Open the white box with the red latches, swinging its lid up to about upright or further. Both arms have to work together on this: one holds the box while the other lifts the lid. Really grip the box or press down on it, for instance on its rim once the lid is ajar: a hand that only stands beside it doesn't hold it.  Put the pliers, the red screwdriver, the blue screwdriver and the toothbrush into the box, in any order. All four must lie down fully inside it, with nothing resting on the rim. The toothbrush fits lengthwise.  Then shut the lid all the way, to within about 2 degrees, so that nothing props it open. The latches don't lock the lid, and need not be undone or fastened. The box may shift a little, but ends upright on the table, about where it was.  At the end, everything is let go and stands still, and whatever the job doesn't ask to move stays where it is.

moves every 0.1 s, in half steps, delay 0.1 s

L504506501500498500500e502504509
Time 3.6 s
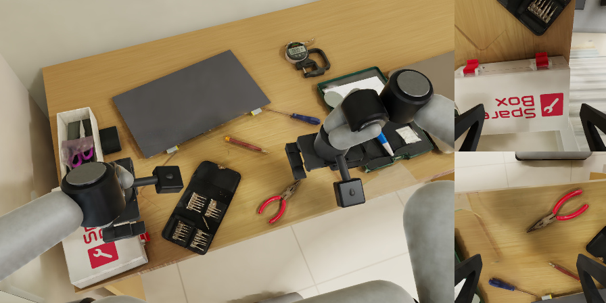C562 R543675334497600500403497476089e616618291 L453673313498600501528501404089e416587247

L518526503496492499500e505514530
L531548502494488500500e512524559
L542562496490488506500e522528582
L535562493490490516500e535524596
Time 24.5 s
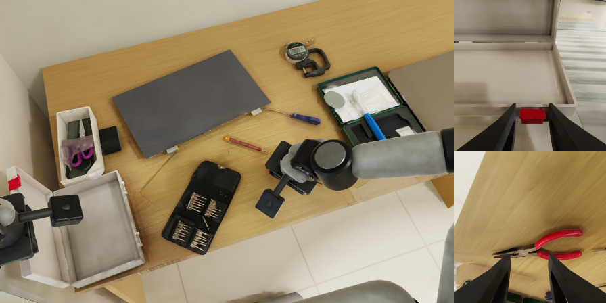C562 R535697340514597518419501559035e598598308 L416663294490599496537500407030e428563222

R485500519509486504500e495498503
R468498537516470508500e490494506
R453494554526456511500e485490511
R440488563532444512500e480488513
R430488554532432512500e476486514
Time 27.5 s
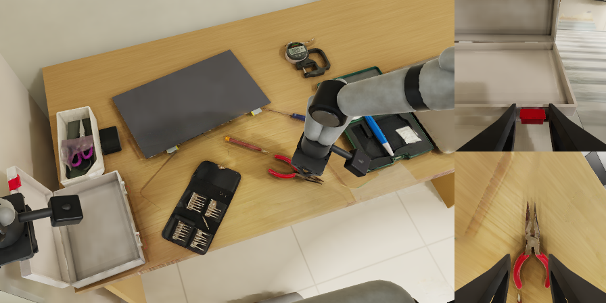C562 R543701349501600500459501409035e576585316 L416663294490599496537500407030e428563222

R492526498499492502500
R497524497
R498528499
R499534498
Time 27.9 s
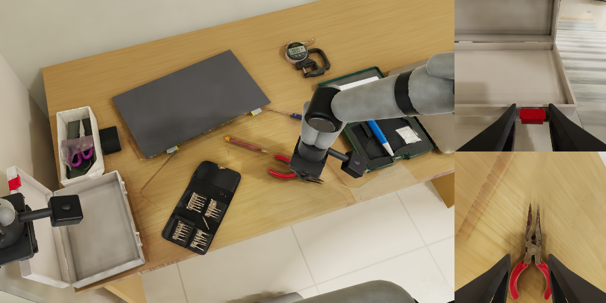C562 R542706349500600500462500407035e575588318 L416663294490599496537500407030e428563222

R497524497
R496516501
R495514503
R499510504502500501464
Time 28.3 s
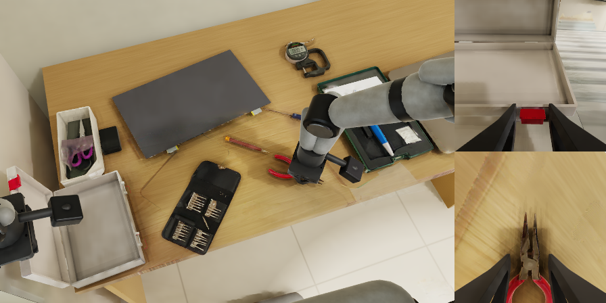C562 R542709348500600498462499407035e574591318 L416663294490599496537500407030e428563222

R497510503504500501464
R493508494501500502480
R493508494499500502485
R493508494499500502485
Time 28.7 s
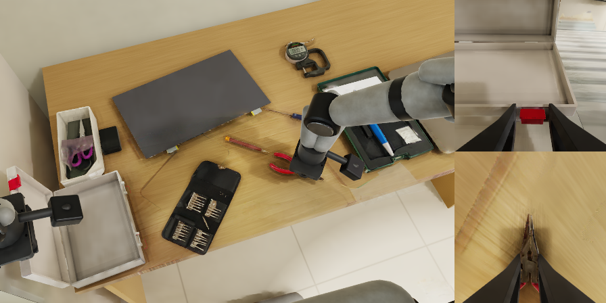C562 R543709350501600500462500407015e574590318 L416663294490599496537500407030e428563222

R494508492499500502485
R488480491
R486450490
R459426489498514506490
R440418493496530507490
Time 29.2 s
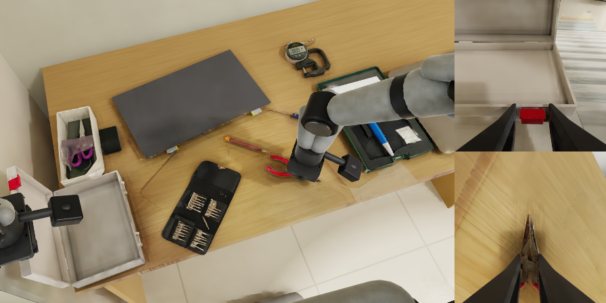C562 R539702347499600498460497408015e574587317 L416663294490599496537500407030e428563222

R419424485496534509490
R415430478493534511490e503478497
R411432475491536510490e501480496
R415432476492536508490
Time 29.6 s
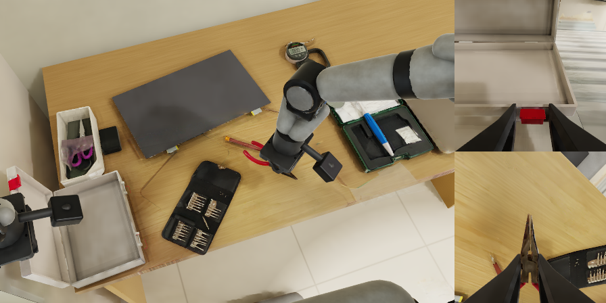C562 R523688343492599494441490420015e574581316 L416663294490599496537500407030e428563222

R419434477494536509490
R411430477494534509490
R408430480494534509490
R406430480496534509490
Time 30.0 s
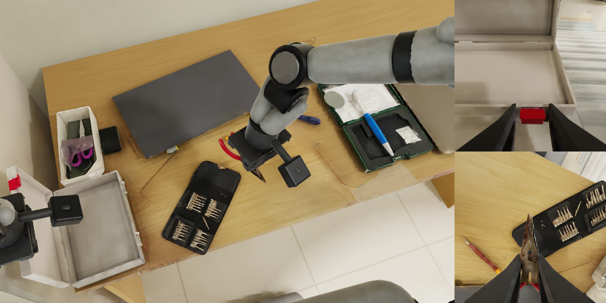C562 R505673337484598489421481442015e572575315 L416663294490599496537500407030e428563222

R424442482496528507490
R442454485497520505490
R470476494499512504490
R490490497
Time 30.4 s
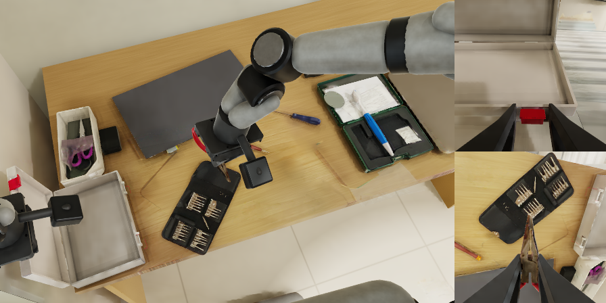C562 R493665334478597490414475455015e570571314 L416663294490599496537500407030e428563222

hold
hold
hold
hold
hold
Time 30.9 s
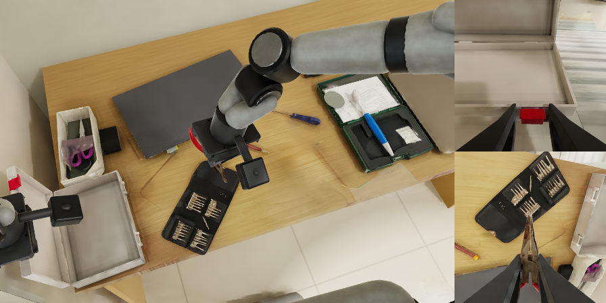C562 R493665334477597490414475455015e570570314 L416663294490599496537500407030e428563222

hold
R493504502e493506504
R475520508502498499490e480520513
R451542514505496497490e458544526
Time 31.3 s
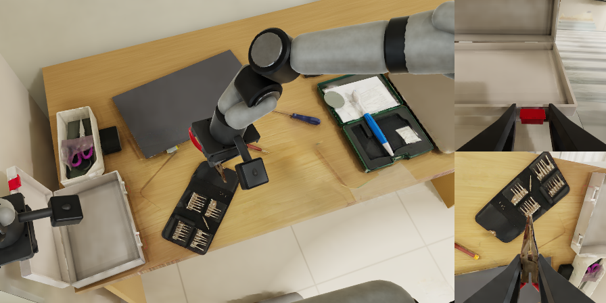C562 R492665335478597490414476455015e567573316 L416663294490599496537500407030e428563222

R424564513507494498490e438568533
R401578505507494498490e423586534
R380584492504496499490e411600526
R362582473503498503490e401608514
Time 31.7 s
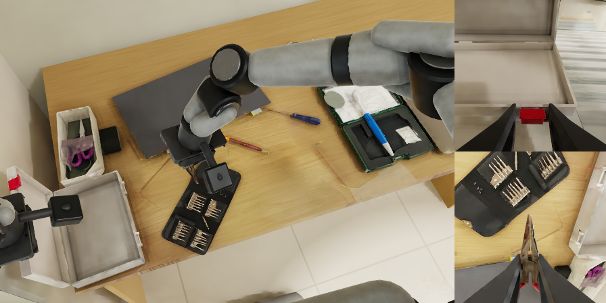C562 R473679338479598495415480452015e554587320 L416663294490599496537500407030e428563222

R352576456500500506490e397608498
R352566441497504505490e395602481
R359552430493508504490e399590468
R372538421490508506490e409574460
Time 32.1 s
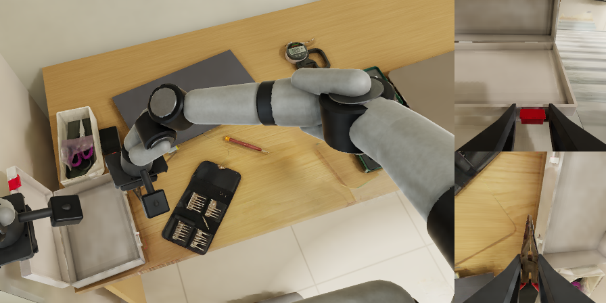C562 R444691330476597496413477456015e535605318 L416663294490599496537500407030e428563222

R392526422489510503490e422558457
R415516430489510501490e436542461
R437510447491506502490e453526467
R465506468496504501490e472514480
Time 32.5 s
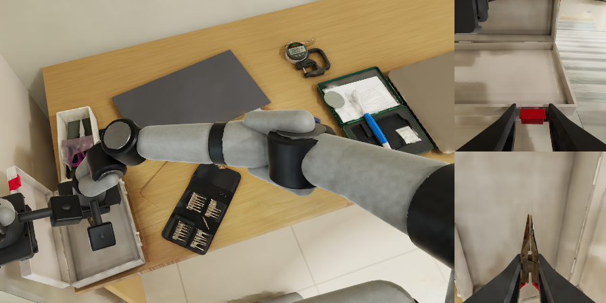C562 R426695316474596490411472463015e522615312 L416663294490599496537500407030e428563222

R488504489e490506491
R501504498
R503506503
R503506503
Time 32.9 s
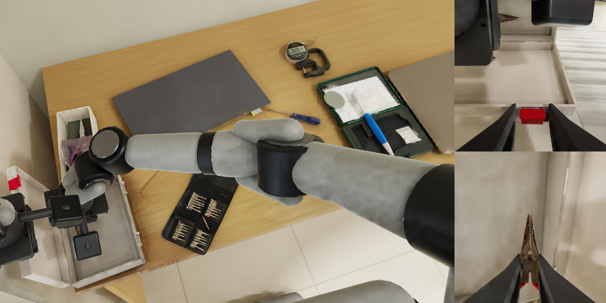C562 R424694314473596490411471464015e519616310 L416663294490599496537500407030e428563222

R503504503
R503506503
R501504502
R504504501
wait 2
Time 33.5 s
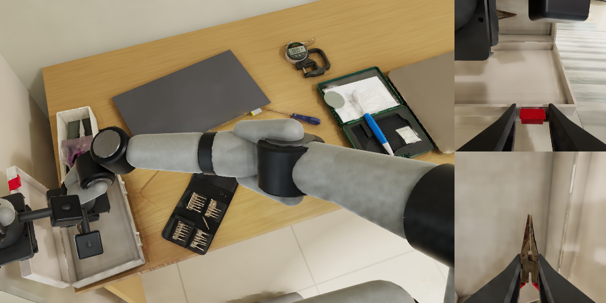C562 R424695315474596490411472464015e519616309 L416663294490599496537500407030e428563222

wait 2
R497510497
R494524498
R494532498
R490522491
R486518490
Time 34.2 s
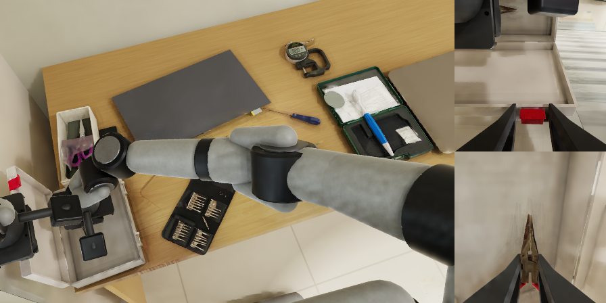C562 R425701316476597492410474465015e517617308 L416663294490599496537500407030e428563222

R487520495
R487524493
R488516491e488516489
R488506489e499520496
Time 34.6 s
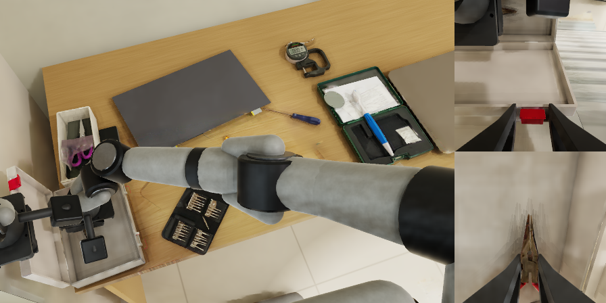C562 R424706316475597492410474465015e513618305 L416663294490599496537500407030e428563222

R494506492
R499506496498498499514
R497498495498498501511
R497496495498500501508e504506501
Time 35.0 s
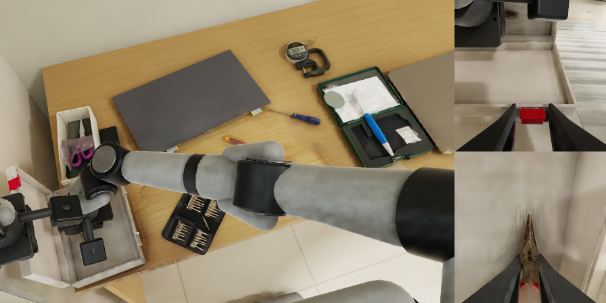C562 R423707315475596491410474465025e512620304 L416663294490599496537500407030e428563222

R497498497
hold
hold
R510474503
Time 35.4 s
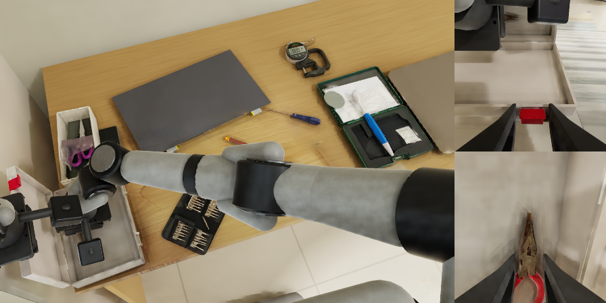C562 R422706315474596491410472465025e514620305 L416663294490599496537500407030e428563222

R517446506
R540430531508490500500
R563430551513482497500
R580438558516476494500
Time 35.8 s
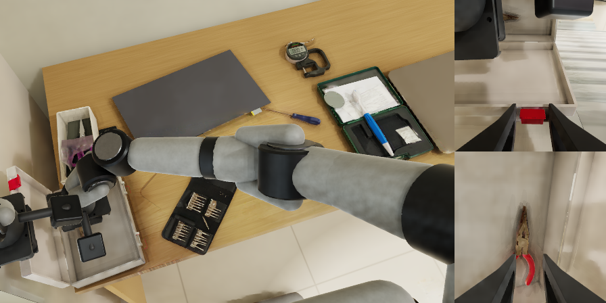C562 R428693316473596490414472457025e523617312 L416663294490599496537500407030e428563222

R580440558517472496500e568460542
R567450544515476498500e554466531
R552460540511482499500
R527478524507490498500
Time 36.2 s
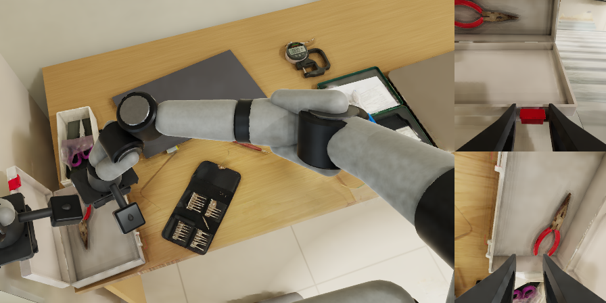C562 R442684325478597496423480440025e533611318 L416663294490599496537500407030e428563222

R504488507
R496492499
R495494497
R494496498
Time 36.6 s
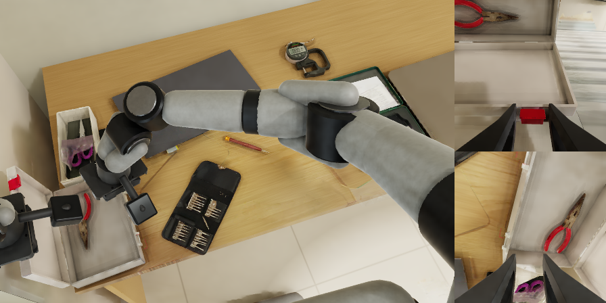C562 R444683326478598497424481438025e535608319 L416663294490599496537500407030e428563222

R496496499
R496496499
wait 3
R501502504e502500501
R509510515503500503500e506498502
R519522532508500502500e512494503
R536538553514498502500e517490505
R550544569518496503500e525486507
